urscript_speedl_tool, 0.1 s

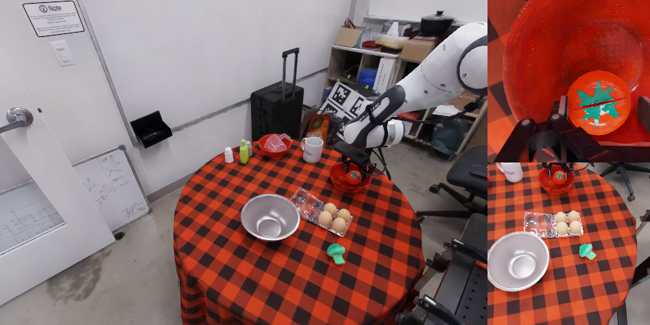R 432 702 789, 0 100 0, -55 0 84, 71. Camera 733, -3 61 79, 100 4 0

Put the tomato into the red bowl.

speedl(in_tool([0.013, -0.009, -0.089, 0.00, 0.00, 0.00]), a=5)
rq_move(51)
